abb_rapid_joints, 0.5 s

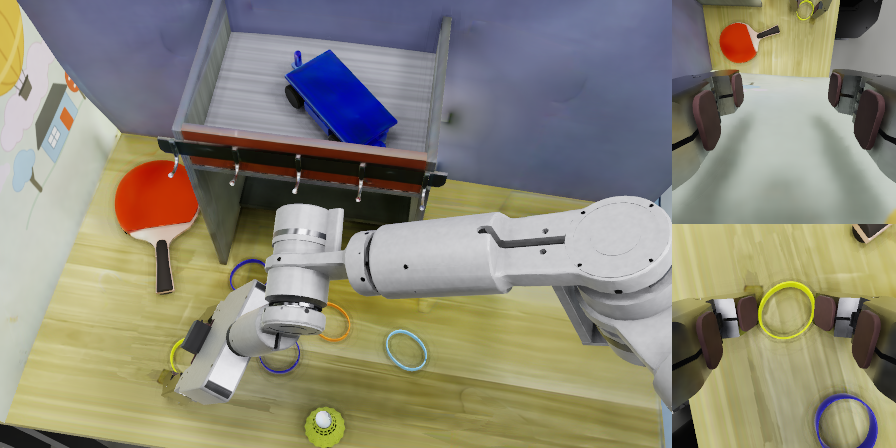R joints -25 113 146 56 -107 31 19, 340 229 17, 11 45 -89, 96 -27 -2, 56. L joints 143 -53 4 62 -111 -120 -122, 427 433 514, -1 -3 -100, -100 0 1, 102. Camera 61 -51 1092, 45 7 -89, 15 -99 0
T_ROB_R: MoveAbsJ [-24.9,112.8,146.0,55.7,-107.2,31.5,18.7], vmax, fine, tool0;
T_ROB_R: g_MoveTo 55.6;
T_ROB_L: MoveAbsJ [142.6,-53.3,3.6,62.5,-111.1,-120.1,-122.4], vmax, fine, tool0;
T_ROB_L: g_MoveTo 102.0;

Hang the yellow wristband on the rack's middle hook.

T_ROB_R: MoveAbsJ [-25.0,112.9,146.2,56.2,-109.1,31.9,20.2], vmax, fine, tool0;
T_ROB_R: g_MoveTo 53.4;
